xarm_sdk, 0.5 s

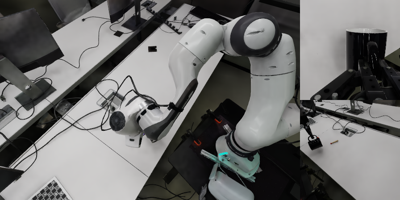R 354 264 139, -4 -40 -91, -13 -91 40, 15. Camera 138 455 929, 39 -35 -85, -67 -74 0
arm.set_servo_cartesian([354.3, 263.5, 139.4, 156.2, -1.0, -7.6])
arm.set_gripper_position(151)

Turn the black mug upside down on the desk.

arm.set_servo_cartesian([363.0, 277.1, 151.8, 158.6, -6.3, -6.3])
arm.set_gripper_position(0)
